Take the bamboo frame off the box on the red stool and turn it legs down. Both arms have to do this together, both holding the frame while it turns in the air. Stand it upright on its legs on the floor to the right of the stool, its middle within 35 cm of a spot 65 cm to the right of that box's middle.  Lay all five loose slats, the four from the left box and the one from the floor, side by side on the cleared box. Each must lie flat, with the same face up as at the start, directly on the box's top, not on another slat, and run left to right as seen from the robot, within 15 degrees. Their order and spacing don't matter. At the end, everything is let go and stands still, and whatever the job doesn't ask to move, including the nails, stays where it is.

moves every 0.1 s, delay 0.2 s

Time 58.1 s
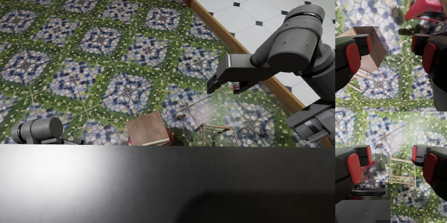C565 R566659353500596528600500499106e615593296 L388728285502600505597499474106e419627220 E500565

R500508500 L454504456500482500500e496492485
R500507500 L455505453500483501500
R500505499 L456505452500484501500
R500504500 L457506453500484500500e470495463
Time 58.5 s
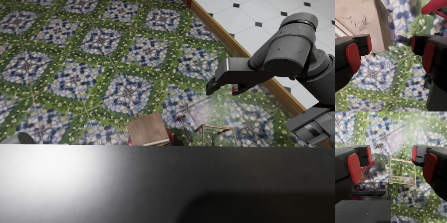C565 R567664354500596528600500499106e616596296 L369733270500600505600500500106e419626216 E500565

R500502500 L456506451500484500500e466493461
L456505450500484500500
L456508452500484500500
L456511455500485500500
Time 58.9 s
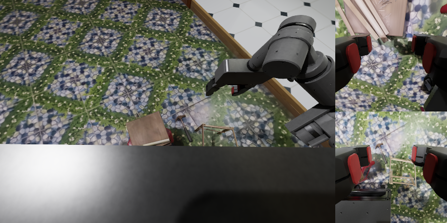C565 R567665354500596528600500499106e616596295 L351736249498600505597500523106e410624205 E500565

L459519462500487501500
L461525469500488501500
L467529478500490500500
L471530485500492500500
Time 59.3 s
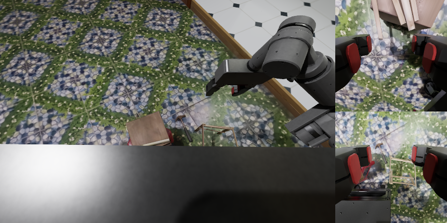C565 R567665354500596528600500499106e616596295 L334744232497600504591501542106e400622201 E500565

L483523494500496500500
L495516500e491499501
L499512502e496499499
L500511502
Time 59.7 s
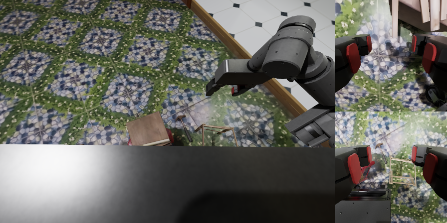C565 R567665354500596528600500499106e616596295 L327754229497600504588501548106e393623202 E500565

L500505500
hold
hold
hold
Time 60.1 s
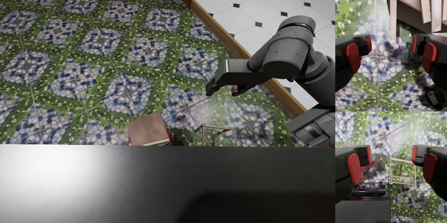C565 R567665354500596528600500499106e616596295 L327757228498600504587500549106e392623202 E500565

L500505500500500500479
L501509500500500500479
L501510500500500500489
L501509500500500500475
L500513500500500500494
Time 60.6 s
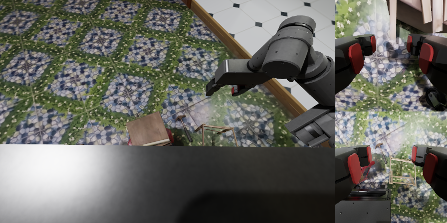C565 R567665354500596528600500499106e616596295 L328760229498600504587500549054e391623203 E500565

L500518501500500501487
L500516501500500501492
L500512501500500500508
L500508500
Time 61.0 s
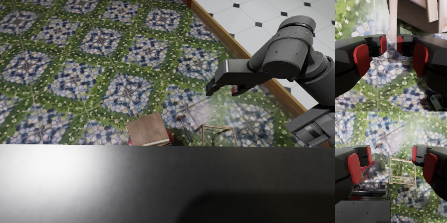C565 R567665354500596528600500499106e616596295 L327766229496600504587501549048e390624205 E500565

L499504501501500500495
L499502501
L500501500500500500487
L500501500500500500475
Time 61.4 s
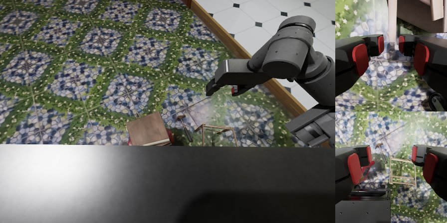C565 R567665354500596528600500499106e616596295 L327769228497600504588501548042e389624206 E500565

hold
L500500500500500500492
L499499500500500500491
L500498500
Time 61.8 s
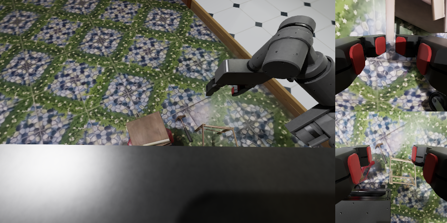C565 R567665354500596528600500499106e616596295 L327769228497600504588501548007e389624206 E500565

hold
L500497500
L500495500
L500490500
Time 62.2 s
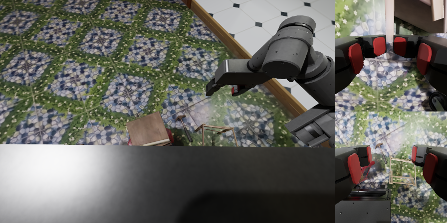C565 R567665354500596528600500499106e616596295 L327768229497600504588501548002e389624206 E500565

L501486499
L501482499
L501480499
L500488499
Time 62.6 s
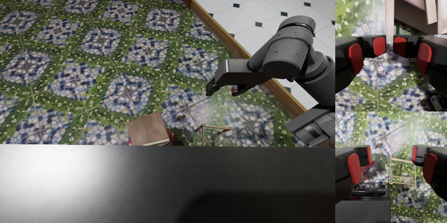C565 R567665354500596528600500499106e616596295 L327763230497600505588500548002e390624205 E500565

L500496499
hold
hold
hold
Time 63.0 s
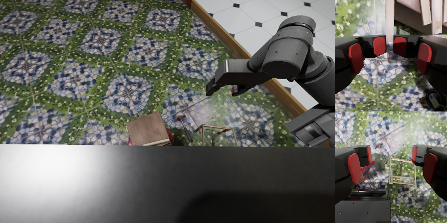C565 R567665354500596528600500499106e616596295 L327760230497600505588500548002e392623203 E500565

hold
L507486504500502500498
L514473509499505500498
L523460516499509500498
L528452521499512500498
L533456527499514500498
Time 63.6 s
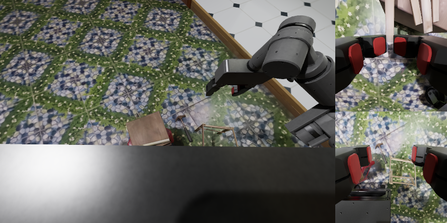C565 R567665354500596528600500499106e616596295 L332749234497600505591501542002e397623202 E500565

L534462533499515500498
L536471542499516500498
L535479547499518500498
L534485552500519500498e528514548
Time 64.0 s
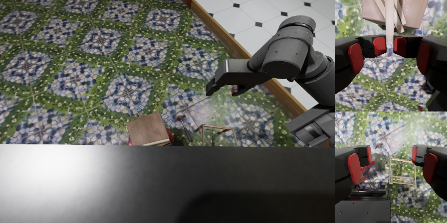C565 R567665354500596528600500499106e616596295 L346733247498600503598502521002e406624205 E500565

L533489552500518501498
L536491555500518500498
L537491555499519500498e513503535
L537491551499520500498
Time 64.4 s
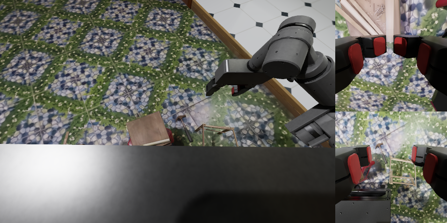C565 R567665354500596528600500499106e616596295 L362729269499600503600502494002e416628222 E500565

L539492548499521501498
L543493544499522501498
L548494541499524500498e488505507
L548495533499524500498e480507501
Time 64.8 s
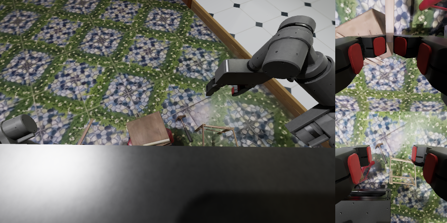C565 R567665354500596528600500499106e616596295 L378726289499600502593502464002e419629232 E500565

L547497526499525501498
L550498519499525501498
L550498516499524500498e489504507
L551500511499524500498e482505508
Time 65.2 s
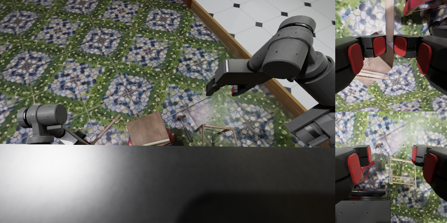C565 R567665354500596528600500499106e616596295 L399724302499600502574502433002e416630235 E500565

L550501506499525501498
L552501506499525501498
L552501506499524500498e491501521
L550507509499523500498e486501526
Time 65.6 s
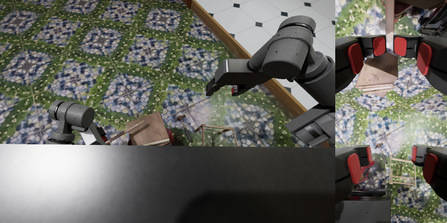C565 R567665354500596528600500499106e616596295 L422725304499600500545500411002e414631240 E500565

L548514509499522501498
L534521509500514500498
L520526510500506500498e488499519
L509519505e482500518
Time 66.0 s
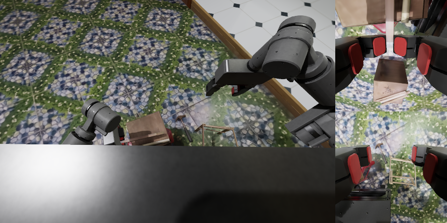C565 R567665354500596528600500499106e616596295 L442730308499600499518500402002e412631247 E500565

L502508504
L500503500
hold
hold
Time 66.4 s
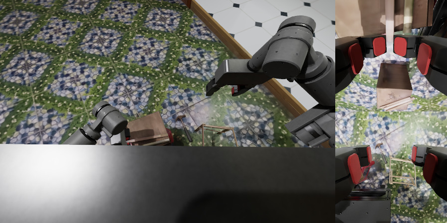C565 R567665354500596528600500499106e616596295 L442736310497600499517500401002e409631252 E500565

hold
L500497501500500500518
L500495500500500500518
L500493500500500500537
L500491500500500500515e487499509
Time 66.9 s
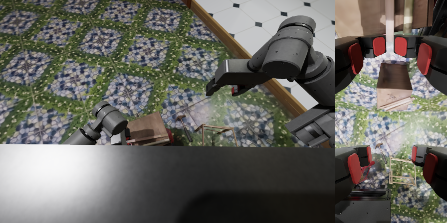C565 R567665354500596528600500499106e616596295 L442735309497600499517500401027e408631252 E500565

L500490500500500500525e484499511
L499488501500500500521
L499486500500500500531
L500484500500500500525
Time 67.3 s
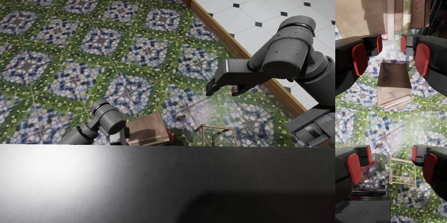C565 R567665354500596528600500499106e616596295 L442731309497600499517500402064e405631255 E500565

L479491501501493500528e481501499
L458498502501486499519e468503491
L443501502501481500507
L439502502502479500500
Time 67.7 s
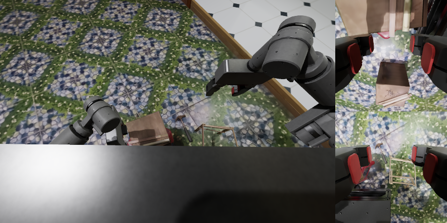C565 R567665354500596528600500499106e616596295 L434727311499600501527501404106e400631253 E500565

L438502502502479500500
L437502502501479500500
L438501503502478499500
L438501502502478499500
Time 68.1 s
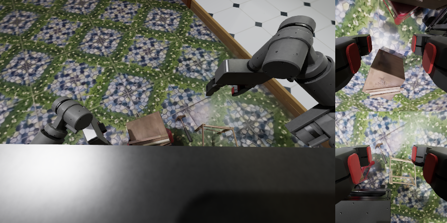C565 R567665354500596528600500499106e616596295 L408727312498600502555503417106e388631246 E500565

L438502500502478500500
L438502501502478500500
L438503499502478499500
L438503497502477499500
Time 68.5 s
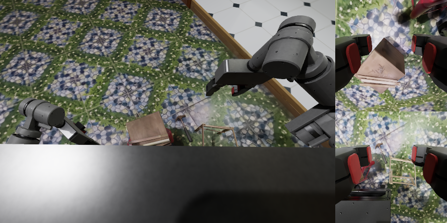C565 R567665354500596528600500499106e616596295 L382728313498600505579505439106e380630240 E500565

L440503495502476500500
L441504494502476500500
L443505491502476499500
L444505490502476499500
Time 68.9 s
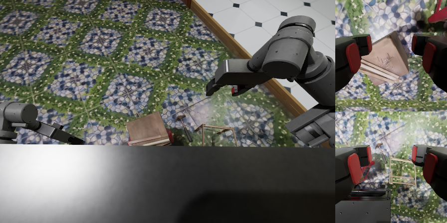C565 R567665354500596528600500499106e616596295 L356729311496600507595506470106e375628237 E500565

L447505488502476499500
L449505486502476500500
L452506483502477500500
L453506481503477500500
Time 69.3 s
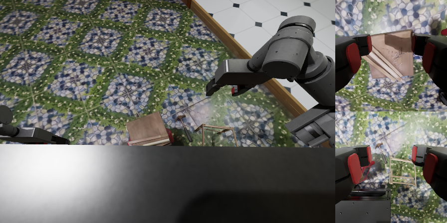C565 R567665354500596528600500499106e616596295 L333732305495600508600505505106e371626235 E500565

L454507480503476499500
L454507480502476499500
L453509480502476500500
L452511481502476500500
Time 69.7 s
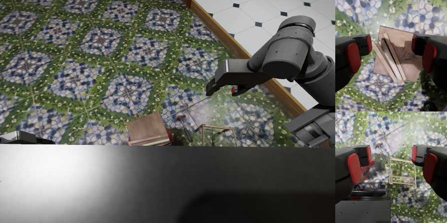C565 R567665354500596528600500499106e616596295 L314735296493599509592503539106e368624236 E500565

L455520484502480500500
L457527490502483500500
L465530493502487500500
L472529498502491500500
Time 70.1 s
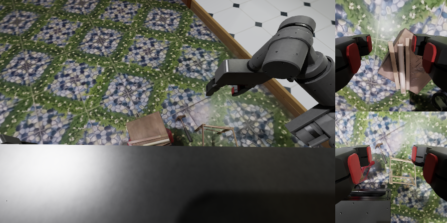C565 R567665354500596528600500499106e616596295 L295744289490599509576502565106e362621240 E500565

L484522501501496500500
L494515502
L499512502
L500510501
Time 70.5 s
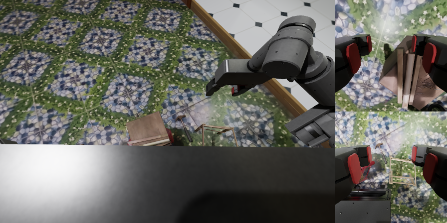C565 R567665354500596528600500499106e616596295 L288754289490599510571501571106e355616247 E500565

L499504501
hold
hold
hold
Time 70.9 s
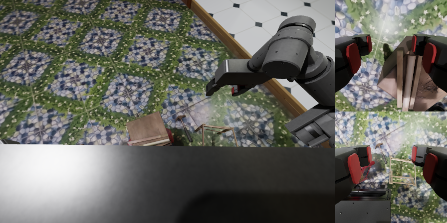C565 R567665354500596528600500499106e616596295 L288756289490599509571501571106e354615250 E500565

hold
L501505498
L502509496
L503512496
L503512497
L504509497
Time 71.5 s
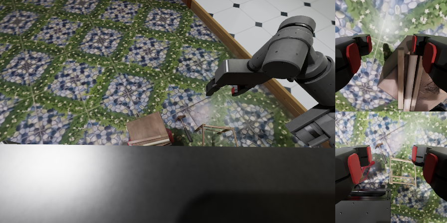C565 R567665354500596528600500499106e616596295 L289760287490599509571501570106e354615250 E500565

L503505496
L506502493
L509501491
L510501489
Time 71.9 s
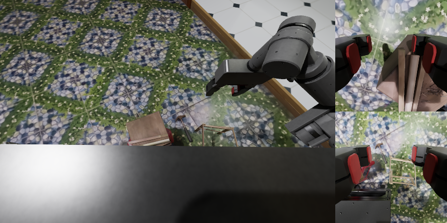C565 R567665354500596528600500499106e616596295 L290762287490599511571500571106e355615250 E500565

L510501488
L510500490
L510500489
L509500489
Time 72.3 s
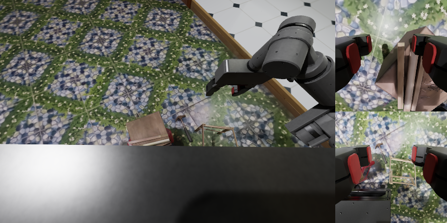C565 R567665354500596528600500499106e616596295 L294762283490599511571500571106e360619243 E500565

L509500489
L506498494
L501495498
L498486501
